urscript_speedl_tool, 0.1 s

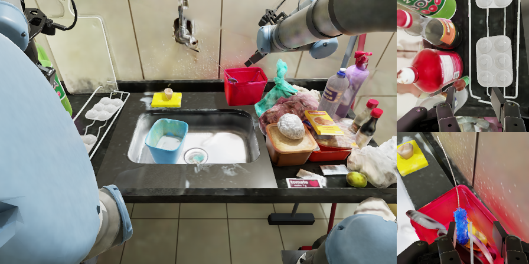R 195 437 878, -56 76 32, 51 1 86, 45. L -431 332 528, -28 94 21, 94 31 -12, 45. Camera 613, -1 68 73, 100 2 0

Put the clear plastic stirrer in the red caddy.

halt
